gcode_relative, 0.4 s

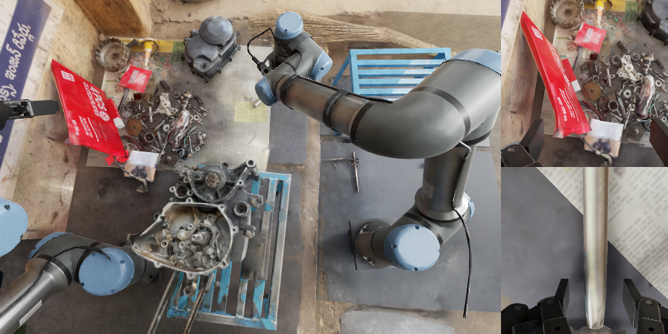R 623 -144 171, 2 -3 -100, 80 60 0, 49. L 372 451 587, 48 -2 -88, -3 -100 1, 88. Camera 85 -2 1119, 22 1 -98, -8 -100 -2

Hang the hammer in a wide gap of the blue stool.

T1 G91 G1 X5.1 Y-13.0 Z4.0 A12.2 B8.8 C0.7 S87.6
